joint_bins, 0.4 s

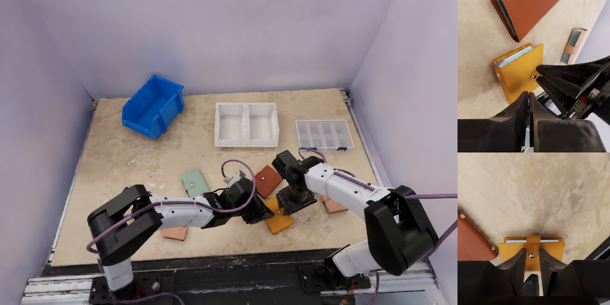R joints 26 86 49 -53 9 94, 208 -191 38, 6 -14 -99, -93 -38 0, 19. L joints -61 108 56 9 3 -86, 190 -133 51, 29 -67 -68, 27 -63 73, 0. Camera -90 3 864, 54 -2 -84, -5 -100 -1

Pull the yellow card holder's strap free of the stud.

128 127 132 123 128 128 0 126 132 125 135 126 127 0
